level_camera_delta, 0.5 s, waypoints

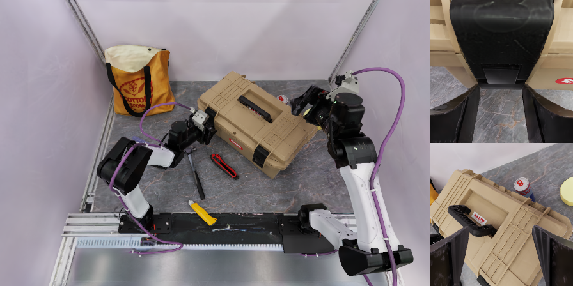R 271 601 469, -6 32 95, 92 40 -7, 82. L -46 849 550, 66 21 72, 74 -1 -67, 50. Camera 954, -2 87 49, 100 3 0

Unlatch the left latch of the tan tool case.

R500500500 L481486479501500500493
